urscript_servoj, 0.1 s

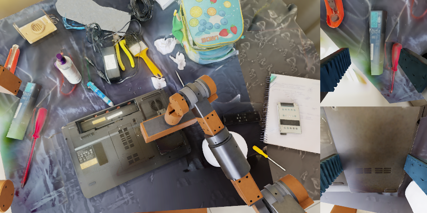R joints 144 -106 -116 -56 13 110 12, 465 -31 66, -1 0 -100, 34 -94 0, 85. L joints -134 -87 93 -69 -5 113 12, 595 449 124, 0 0 -100, -25 -97 0, 66. Camera 336 48 800, 28 -8 -96, -5 -100 7
servoj([2.5090, -1.8507, -2.0203, -0.9692, 0.2222, 1.9236, 0.2129]) # right
rq_move(9) # right
servoj([-2.3391, -1.5216, 1.6303, -1.2040, -0.0863, 1.9661, 0.2028]) # left
rq_move(63) # left

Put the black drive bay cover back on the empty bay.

servoj([2.5032, -1.8347, -2.0202, -0.9723, 0.2272, 1.9169, 0.1992]) # right
rq_move(19) # right
rq_move(64) # left
